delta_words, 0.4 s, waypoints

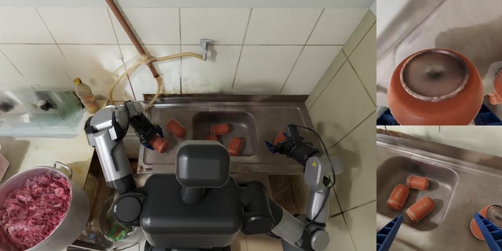R 426 919 527, -29 58 76, 93 -3 37, 101. L -169 1075 585, 35 93 -11, 60 -13 79, 73. Camera 1264, 0 84 55, 100 0 0

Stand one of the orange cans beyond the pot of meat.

L up 33 near 8 tipaway 0 close 23
